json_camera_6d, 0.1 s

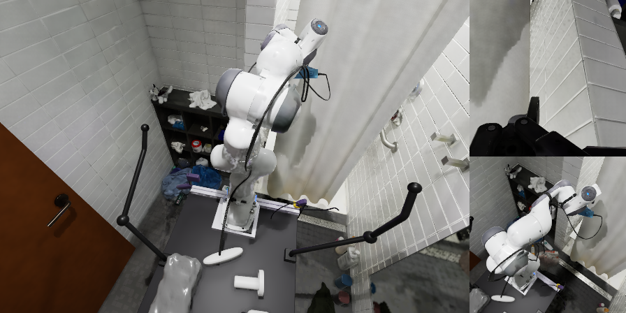R 262 -421 1056, -10 10 99, -99 5 -10, 88. Camera 1424, 0 -66 -75
{"arm": {"position": [0.262, -0.421, 1.056], "rotation": [0.055, 0.994, -0.095, -0.994, 0.045, -0.100], "gripper": 0.088}}

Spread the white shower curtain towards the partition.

{"arm": {"position": [0.332, -0.466, 1.048], "rotation": [0.094, 0.990, 0.108, -0.989, 0.106, -0.106], "gripper": 0.088}}
